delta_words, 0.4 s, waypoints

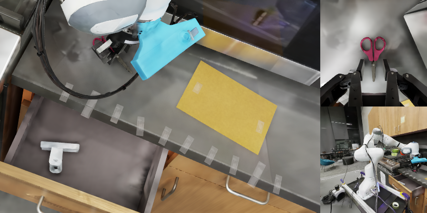R 173 839 524, 5 99 13, 73 -12 67, 39. Camera 1008, 27 86 43, 95 -30 0

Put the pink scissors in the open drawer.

R down 12 away 1 tipaway 0 open 1
